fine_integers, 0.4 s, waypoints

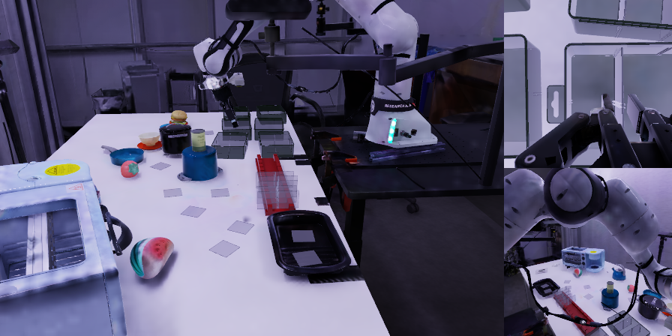R 493 -357 42, -36 -2 -93, -3 100 -1, 22. Camera 500 1313 534, -4 -92 -38, -100 5 0
49299,-35669,4244,326,-27725,194,2213

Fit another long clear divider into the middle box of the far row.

48956,-34541,8487,349,-27705,170,2238
